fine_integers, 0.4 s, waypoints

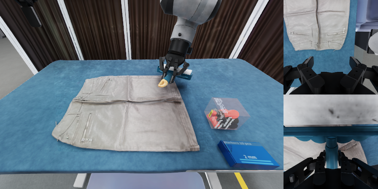R 509 -103 78, -47 26 -85, -49 -87 1, 27. L 331 253 310, 0 1 -100, -100 -3 0, 85. Camera 84 -10 361, 74 4 -67, 5 -100 -1
50888,-10318,7757,-27989,7363,8112,2684,33060,25307,30985,-22468,21886,127,8491

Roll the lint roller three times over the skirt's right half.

50999,-10301,7713,-28008,7370,8089,0,33058,25306,30982,-22468,21887,129,8492
